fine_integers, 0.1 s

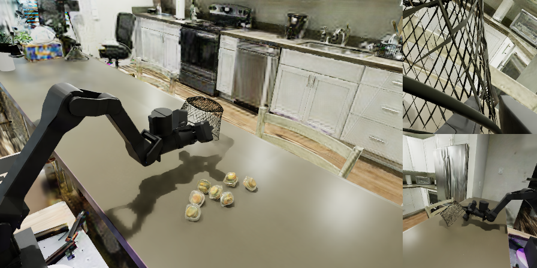R 597 17 115, 100 -8 0, -7 -84 53, 10. Camera 59 -506 517, 60 63 -49, 74 -67 5
59702,1685,11487,18935,4698,18577,978

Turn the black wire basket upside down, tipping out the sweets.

59142,1697,10404,19881,3791,19041,3129
